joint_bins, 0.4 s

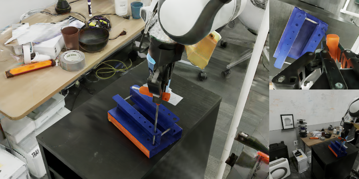R joints -3 -11 9 -155 12 146 -19, 403 53 195, 1 10 -99, -24 96 10, 19. Camera 87 566 735, 46 -60 -65, -80 -60 0

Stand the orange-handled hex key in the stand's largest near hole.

129 130 128 128 128 130 128 1
